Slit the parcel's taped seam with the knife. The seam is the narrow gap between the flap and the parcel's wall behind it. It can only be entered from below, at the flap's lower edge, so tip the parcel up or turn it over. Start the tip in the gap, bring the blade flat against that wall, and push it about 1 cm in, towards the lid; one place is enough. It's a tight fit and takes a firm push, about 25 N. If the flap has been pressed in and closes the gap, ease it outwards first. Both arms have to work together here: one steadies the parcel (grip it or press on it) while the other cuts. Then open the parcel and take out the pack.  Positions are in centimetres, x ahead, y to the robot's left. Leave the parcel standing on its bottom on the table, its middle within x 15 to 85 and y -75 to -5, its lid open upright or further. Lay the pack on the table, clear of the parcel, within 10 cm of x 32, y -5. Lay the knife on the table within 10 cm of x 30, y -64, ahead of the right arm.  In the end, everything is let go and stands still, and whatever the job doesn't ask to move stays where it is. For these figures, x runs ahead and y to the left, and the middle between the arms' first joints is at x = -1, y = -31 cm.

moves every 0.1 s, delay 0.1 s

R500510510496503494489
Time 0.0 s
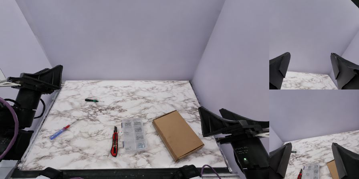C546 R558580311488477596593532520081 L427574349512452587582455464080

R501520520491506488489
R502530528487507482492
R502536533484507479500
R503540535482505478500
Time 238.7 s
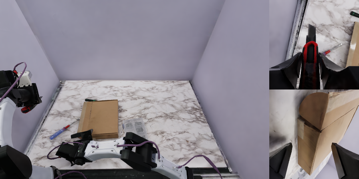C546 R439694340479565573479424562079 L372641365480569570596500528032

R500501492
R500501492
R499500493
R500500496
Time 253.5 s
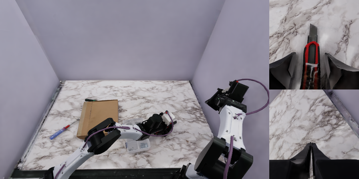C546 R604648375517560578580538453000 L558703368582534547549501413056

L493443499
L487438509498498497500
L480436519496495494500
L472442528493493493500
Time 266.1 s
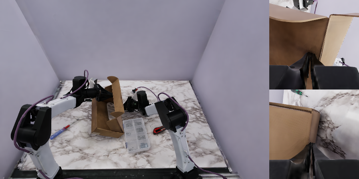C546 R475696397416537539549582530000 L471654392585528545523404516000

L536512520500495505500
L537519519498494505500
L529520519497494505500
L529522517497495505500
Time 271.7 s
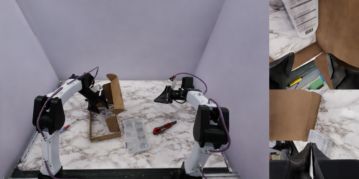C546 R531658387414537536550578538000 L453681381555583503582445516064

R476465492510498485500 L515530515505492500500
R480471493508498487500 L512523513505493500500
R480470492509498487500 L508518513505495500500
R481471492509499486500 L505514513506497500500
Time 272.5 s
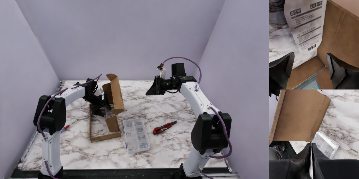C546 R517642384418547534557561554000 L456691383555583510580444520064

R476468490510498485500 L503526503
R481474492509499488500 L502524502
R479484493508500487500 L503521503
R476493494506501485500 L503520503
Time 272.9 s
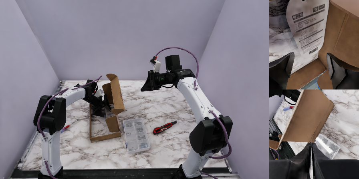C546 R509631381421551534559549564000 L456694384556582511580443519064

R467489494509499484500 L502521502
R474491497508500487500 L502521501
R475499499508501487500 L502522501
R475505501507502486500 L502523501
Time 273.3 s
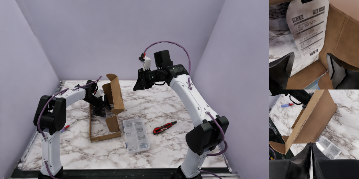C546 R499626377424555534559539570000 L456694384556582512580443518064

R465503501509500484500 L502525500
R471501501508500487500 L502524499497500502500
R473505502509501487500 L502524500497500502500
R475509504510502486500 L502524500
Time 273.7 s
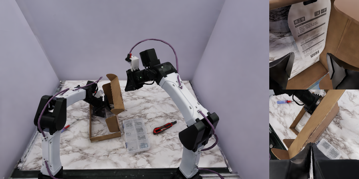C546 R487626375428561533559528576000 L456696384556582513580443519064

R470510506511502486500 L502524500
R472508504510501488500 L502524500498500502500
R480512506509502489500 L502522500498500502500
R489513510509503490500 L502520500498500502500
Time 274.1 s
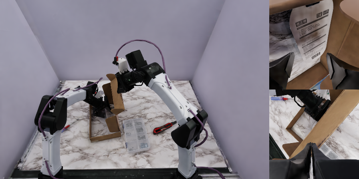C546 R478629374432565534557518580000 L456697384556582513580443518064

R490512511509503492500 L502519500497500502500
R488511510509502493500 L502518499497500502500
R488508509509502495500 L501516499497500502500
R489505510509502496500 L501509500
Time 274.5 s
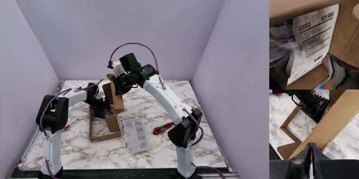C546 R475634374437569536557510581000 L456701384555583511580444520064

R490505510508502496500 L500505501
R490507510507502496500 L500505501
R489508510507502496500 L500505501
R489505509508502497500 L500505501
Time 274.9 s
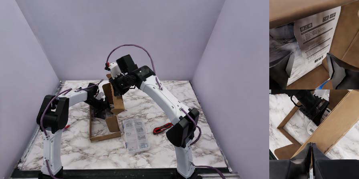C546 R473636375439570536556507582000 L456701384555583511580444520064

R491500509508503498500 L500505501
R493497508507503499500 L500505501
R495498508506504499500 L500505501
R496498508506504499500 L500505501
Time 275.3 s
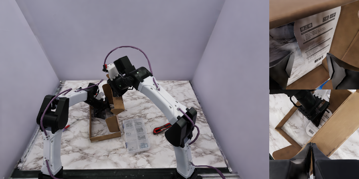C546 R472638375439571537556504583000 L456701384555583511580444520064

R496497508506503500500 L500505501
R496497507505503500500 L500505501
R496497506504503500500 L500505501
R498499504503502500500 L500505501
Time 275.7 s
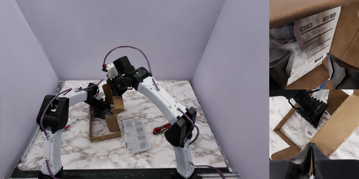C546 R471637376440569540557501582000 L456701384555583511580444520064

R499500503 L500505501
R500501502 L500505501
R501503500 L500505501
R501504498 L500505501
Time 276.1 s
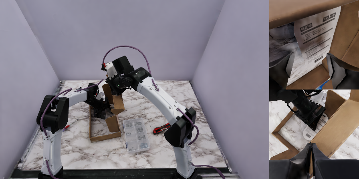C546 R470636377440568543558500582000 L456701384555583511580444520064

R502503498 L500505501
R501500498 L500505501
R501498499 L500505501
R501498499 L500505501
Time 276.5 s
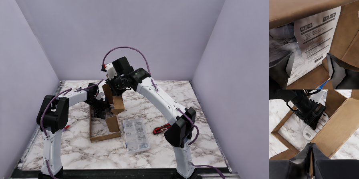C546 R470637377441569542558500582000 L456701384555583511580444520064

R502498499 L500505501
R502498499 L500505501
R502499499 L500505501
R501499499 L500505501
R501499499 L500505501
R501498499 L500505501
R501499499 L500505501
R510503501 L500505501
R519507503 L500505501
R529508505 L500505501
R534499509502500502500 L500505501
R539499512503499503500 L500505501
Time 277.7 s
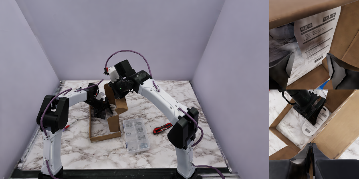C546 R477642377443571541559501581000 L456701384555583511580444520064

R540503512503498502500 L500505501
R527502508503497502500 L500505501
R525505508503496502500 L500505501
R525508508504495503500 L500505501
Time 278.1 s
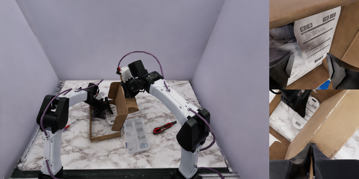C546 R489645381444572542561501579000 L456701384555583511580444520064

R522507506504495503500 L500505501
R525512507503496503500 L500505501
R525514509503496503500 L500505501
R520512507503496503500 L500505501
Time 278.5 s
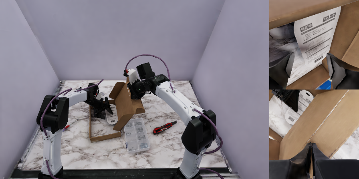C546 R497650382444571542561501579000 L456701384555583511580444520064

R519515506503495503500 L500505501
R516515506504495503500 L500505501
R515514506504495503500 L500505501
R511512505504495503500 L500505501
